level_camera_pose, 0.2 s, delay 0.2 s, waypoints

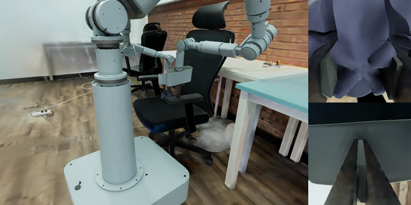R 144 382 1043, 3 97 24, 92 -11 36, 0. L 112 527 1490, 1 100 0, -92 0 -38, 37. Camera 1066, 0 38 92, 100 0 0
R536596511503597524592489536000 L528632622501600500408500462037

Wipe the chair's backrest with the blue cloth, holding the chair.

R536596511503597523592488536000 L521632620500600500408501462000
